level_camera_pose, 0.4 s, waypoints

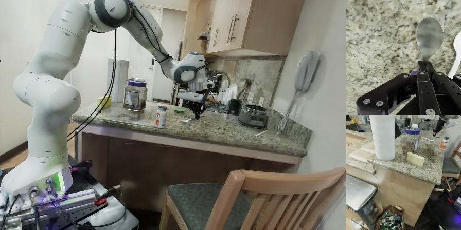R 183 294 1016, 22 95 23, -82 5 58, 6. Camera 345, 4 29 96, 99 -15 0
R546574504522595523418505558006

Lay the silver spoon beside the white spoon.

R551578506525594524419507558000
